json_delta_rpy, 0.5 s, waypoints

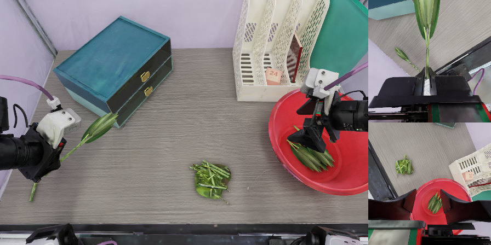R 262 -247 238, 41 66 -63, 90 -42 13, 71. L 183 318 192, 42 -21 -89, -64 -76 -12, 6. Camera -7 4 707, 50 2 -86, 1 -100 -2

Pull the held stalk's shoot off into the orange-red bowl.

{"right": {"position": {"x": -3.0, "y": 47.2, "z": 22.3}, "rotation": {"roll": 0.4, "pitch": -7.5, "yaw": 10.5}, "grip": 0.83}, "left": {"position": {"x": 10.5, "y": -83.5, "z": 18.0}, "rotation": {"roll": 2.1, "pitch": -4.2, "yaw": -14.6}, "grip": 0.02}}
